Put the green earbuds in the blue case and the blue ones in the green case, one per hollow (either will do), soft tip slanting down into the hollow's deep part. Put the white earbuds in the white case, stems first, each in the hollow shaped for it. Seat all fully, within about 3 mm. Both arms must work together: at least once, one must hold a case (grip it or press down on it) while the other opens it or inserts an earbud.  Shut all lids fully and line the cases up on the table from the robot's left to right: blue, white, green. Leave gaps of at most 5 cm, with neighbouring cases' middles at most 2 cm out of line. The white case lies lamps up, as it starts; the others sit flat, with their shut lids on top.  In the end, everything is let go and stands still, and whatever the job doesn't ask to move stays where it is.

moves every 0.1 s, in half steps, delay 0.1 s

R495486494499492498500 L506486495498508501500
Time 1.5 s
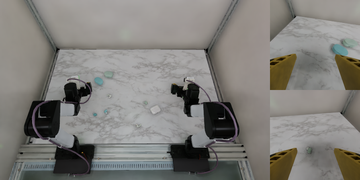C560 R573723388501545589600504497094 L414724388491547588599493514094

R489470488495484496500 L514472489497518503500
R481450478493470494500 L522450481494532507500
R474432476493458490500 L531428480495542509500
R468434474491450487500 L538430478493550510500
R459448469487444488500 L546438478490556512500
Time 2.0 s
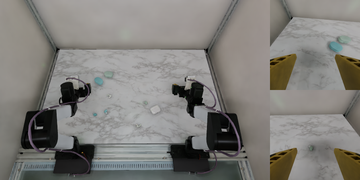C560 R571716385492547588600502508094 L416718385499549587600497503094

R455468460483442487500 L548456472486558511500
R455476456481440486500 L551466467485560510500
R455476454483440487500 L552468465486562511500
R455474454485440487500 L552468465488562511500
R454472451486440490500 L550464463491562510500
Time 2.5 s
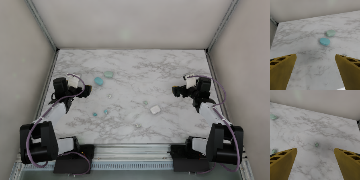C560 R567710380473555579594497535094 L421712381519556581597502476094

R454470449486440490500 L551462461491562508500
R457468448488440490500 L549460460491562508500
R457470448486440490500 L550460458491562508500
R458478444484440491500 L550466456491560508500
R459484442481440492500 L549476452488560507500
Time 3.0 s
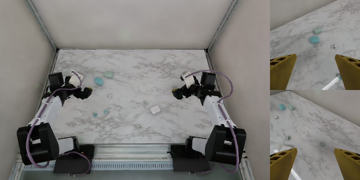C560 R560704374454564562575492565094 L428706376541564565581507442094

R458486438481442494500 L548482449484560506500
R458482438481442494500 L548478449484560506500
R458480438481442494500 L551474448484560504500
R458478438481442494500 L552474444484560504500
R456480435480446496500 L555476441482560503500
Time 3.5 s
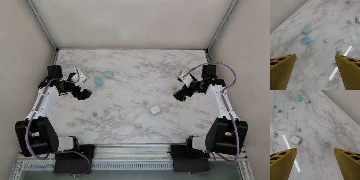C560 R556701369445573541552492585094 L433702372553572546559508420094

R458482438482452499500 L550478442483556501500
R464486444483464501500 L542480448486544498500
R470488452484470504500 L537482450486538498500
R475488457486474504500 L536480454487534496500
R475486464486476504500 L534478462487532496500
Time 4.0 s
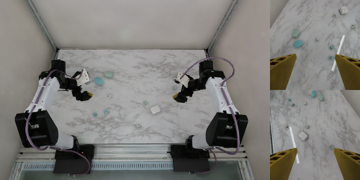C560 R552699364442577525533495594094 L437701367557577529537507407094

R478486469488482505500 L527482466489524495500
R478486469488484505500 L527482466489522495500
R480488469489486503500 L527480464487524496500
R481488472491486504500 L525480470489522495500
R484490475490490505500 L523482471489518495500
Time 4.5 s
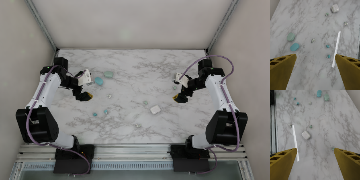C560 R551698362440578518524496597094 L440699365559579518523505403094

R488492478490492505500 L520486468488516497500
R487492480490494505500 L519484472489512495500
R487492480490494505500 L517486478489510495500
R489492482493494504500 L514488479489506495500
R488494484493496504500 L514488479491506495500
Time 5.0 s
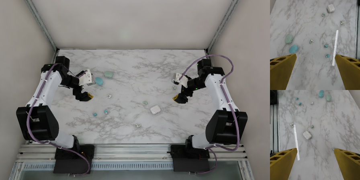C560 R550697361440579516522497597094 L442698363560579513517504402094

R491496489494498505500 L514488481491504495500
R493498494 L511488482491504495500
R496498499 L508492486493502496500
L507496490495502494500
L506498493
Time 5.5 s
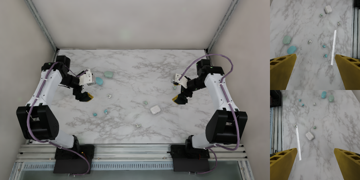C560 R549697358439578512520501598094 L442697362560579510515501401094

L505498497
hold
hold
hold
hold
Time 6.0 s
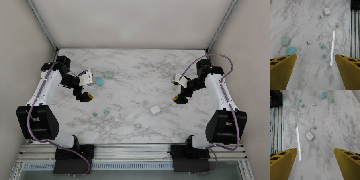C560 R549697358438578512520501598094 L443696361562578509515499401094

R475510507500500500460
R450520513501498502460
R430532519501498502462
R426544524501502502483
R425546530501506502491
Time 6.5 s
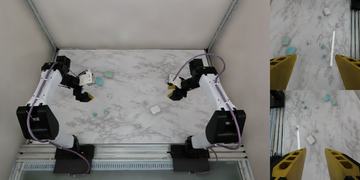C560 R540698358437577508515502599044 L443696361562578508515499401094

R452534530502508501500
R452534536504508501500
R448536537506508502500
R430546534504506501500
R450538529504508499500
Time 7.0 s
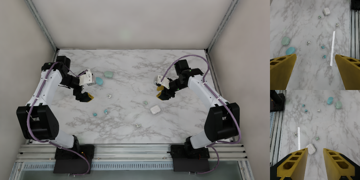C560 R526704360435576505512504599039 L443696361562578508515499401094

R452536536506510500500
R447536539509510498500
R431544538506506500500
R449540533507508498500
R451536540508508500500
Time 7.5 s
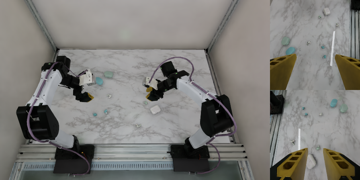C560 R513710362434575502509505599039 L443696361562578508515499401094

R445532545510510501500
R429538544510506501500
R445526540510508501500
R440516549513508504500
R434510556517508505500
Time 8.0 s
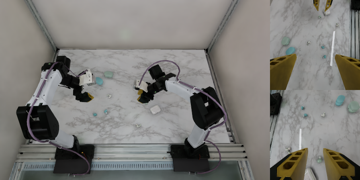C560 R502719362434575498507508599039 L443696361562578508515499401094

R417518557517506505500
R438514549515506504500
R438514549513508504500
R434512554515508506500
R417520555515508506500
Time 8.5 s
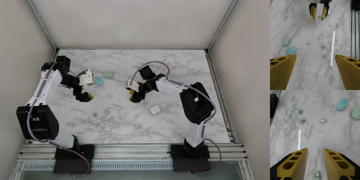C560 R489724366433574498505507600039 L443696361562578509515499401094

R437516544513508506500
R441514545513508506500
R444508548515508506500
R439508551515508506500
R452508542513508504500
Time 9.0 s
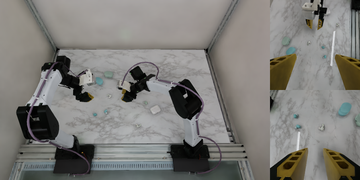C560 R477728369432573498504507600039 L443696361562578509515500401094

R460508538513508504500
R465504540513508504500
R465504540513508506500
R468504539513508506500
R471502535513508504500
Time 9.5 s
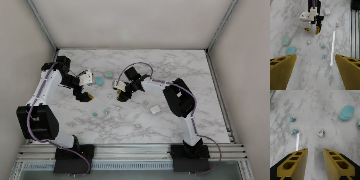C560 R471731371432573497503506600039 L443697361562578509515499401094

R475498534513508504500
R475498534513508504500
R475500534512508503500
R475504534512508503500
R480502534512508503500
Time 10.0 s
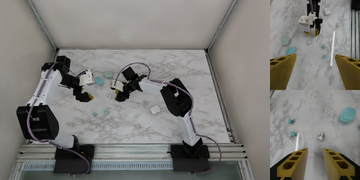C560 R468732371431573497503506600039 L443697361562578509515499401094

R485500531512508503500
R489496532512508503500
R489496532512508503500
R489496530512508503500
R492498529512508503500
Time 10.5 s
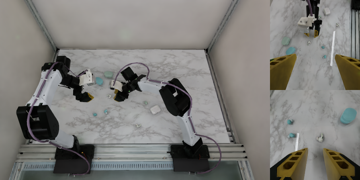C560 R467732372431572498503506600039 L443697361562578509515499401094

R493498525510506503500
R492496521507504504500
R496498513505502504500
R498498508
R501496504
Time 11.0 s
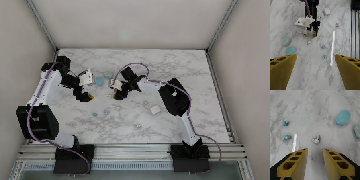C560 R465733375430572503505502600039 L443697361562578509515499401094

hold
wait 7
R501502496
R488514497498504499500
R476526497498506499500
R471532500500508500500
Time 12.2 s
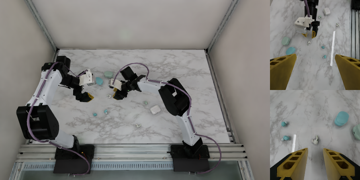C560 R465732376430571504506501600039 L443697361562578509515499401094

R465538498501506498500
R465532500501506498495
R465522505502504501495
R466512509504504501494
R468508509505502504494
